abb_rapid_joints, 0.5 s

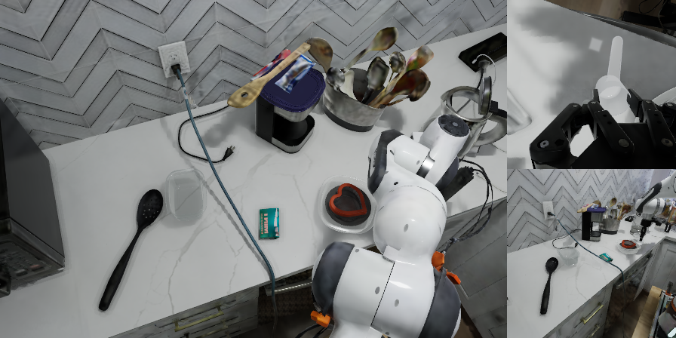R joints -30 14 -25 -113 11 125 -72, 350 -481 58, 0 1 -100, -16 99 1, 44. Camera 68 146 1138, 44 -23 -87, -46 -89 0
MoveAbsJ [-30.5,13.7,-25.3,-113.3,10.8,125.5,-71.7], vmax, fine, tool0;
g_MoveTo 44.2;

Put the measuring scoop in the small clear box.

MoveAbsJ [-23.5,-1.3,-23.6,-113.1,2.3,113.1,-54.0], vmax, fine, tool0;
g_MoveTo 3.8;
